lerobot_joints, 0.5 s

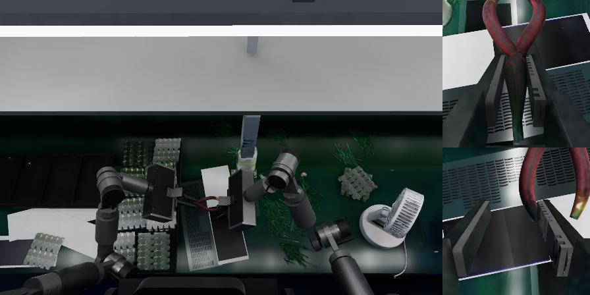R joints 147 -94 -115 -90 54 119 -32, 321 -35 168, 0 47 -88, 100 0 0, 32. L joints -109 -109 118 -120 -32 117 37, 350 52 163, 0 -67 -74, -100 0 0, 14. Camera 32 -43 1169, 46 0 -89, 0 -100 0
{"right_j1.pos": 146.9, "right_j2.pos": -94.0, "right_j3.pos": -114.8, "right_j4.pos": -90.2, "right_j5.pos": 53.9, "right_j6.pos": 119.4, "right_j7.pos": -32.3, "right_grip.pos": 35, "left_j1.pos": -109.0, "left_j2.pos": -109.0, "left_j3.pos": 117.7, "left_j4.pos": -119.6, "left_j5.pos": -32.0, "left_j6.pos": 117.0, "left_j7.pos": 37.0, "left_grip.pos": 16}

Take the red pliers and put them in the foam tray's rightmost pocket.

{"right_j1.pos": 148.0, "right_j2.pos": -94.4, "right_j3.pos": -114.2, "right_j4.pos": -90.3, "right_j5.pos": 54.3, "right_j6.pos": 120.5, "right_j7.pos": -31.7, "right_grip.pos": 35, "left_j1.pos": -109.3, "left_j2.pos": -108.7, "left_j3.pos": 116.4, "left_j4.pos": -120.3, "left_j5.pos": -32.1, "left_j6.pos": 117.1, "left_j7.pos": 36.0, "left_grip.pos": 0}
